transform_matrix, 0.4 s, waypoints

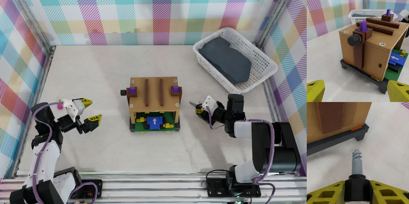R 327 -203 69, 60 62 -50, 78 -57 24, 23. L 259 225 190, 59 -79 -20, -80 -60 -1, 69. Camera -159 -6 967, 50 1 -87, -1 -100 -1
right matrix: 0.140 0.785 0.604 0.327 0.541 -0.571 0.618 -0.203 0.830 0.240 -0.504 0.069; gripper: 0.023
left matrix: 0.113 -0.803 0.585 0.259 -0.166 -0.596 -0.786 0.225 0.980 -0.008 -0.200 0.190; gripper: 0.069

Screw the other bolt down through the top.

right matrix: -0.500 0.608 0.616 0.334 0.581 -0.291 0.760 -0.199 0.642 0.738 -0.208 0.124; gripper: 0.000
left matrix: 0.113 -0.803 0.586 0.259 -0.166 -0.596 -0.786 0.225 0.980 -0.008 -0.200 0.190
